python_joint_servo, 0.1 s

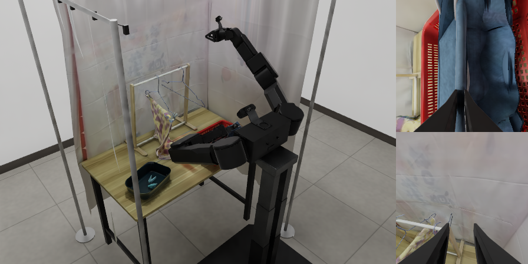R joints -101 31 48 -39 -68 10 53, 828 -332 640, 92 27 -26, 26 -96 -8, 31. L joints 61 -2 -90 85 21 -5 -51, 547 -191 123, 52 -53 -67, -78 4 -63, 9. Torso joints 80. Base. Camera -669 1066 1343, 62 -54 -56, -66 -75 0
right.servo_j([-1.762, 0.545, 0.832, -0.685, -1.181, 0.169, 0.929])
right.gripper.move(0.031)
left.servo_j([1.060, -0.041, -1.570, 1.487, 0.371, -0.092, -0.898])
left.gripper.move(0.009)
torso.move(0.080)
base.move(0.000, 0.000, 0.000)

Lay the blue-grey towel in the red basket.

right.gripper.move(0.032)
left.servo_j([1.054, -0.038, -1.571, 1.489, 0.371, -0.091, -0.900])
left.gripper.move(0.000)
